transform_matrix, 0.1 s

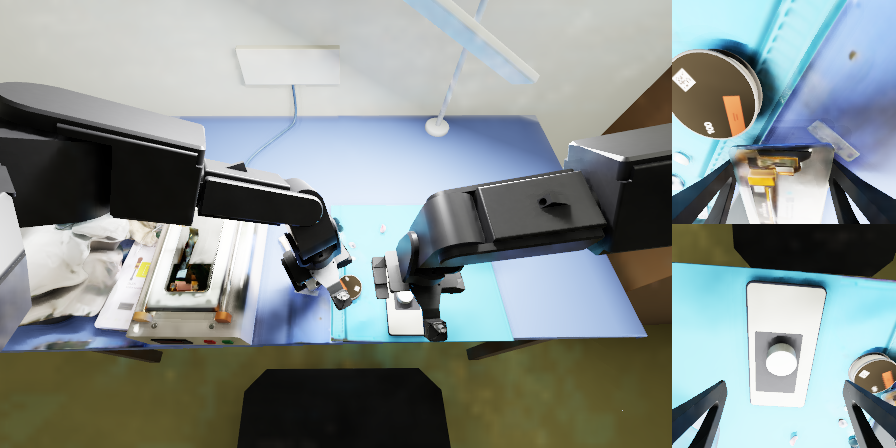R 392 -107 69, 0 0 -100, -7 100 0, 91. L 440 56 17, 2 -2 -100, -49 87 -3, 69. Base. Camera 221 25 587, 50 -1 -86, -1 -100 0
right matrix: -0.998 -0.069 -0.001 0.392 -0.069 0.998 0.002 -0.107 0.001 0.002 -1.000 0.069; gripper: 0.091
left matrix: -0.872 -0.489 0.022 0.440 -0.489 0.872 -0.024 0.056 -0.007 -0.031 -0.999 0.017; gripper: 0.069
base: 0.000 0.000 0.000

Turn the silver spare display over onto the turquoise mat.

right matrix: -0.998 -0.058 -0.016 0.391 -0.059 0.998 0.039 -0.103 0.013 0.039 -0.999 0.072; gripper: 0.092
left matrix: -0.872 -0.490 0.015 0.437 -0.490 0.872 -0.020 0.057 -0.003 -0.025 -1.000 0.023; gripper: 0.058
base: 0.000 0.000 -0.001
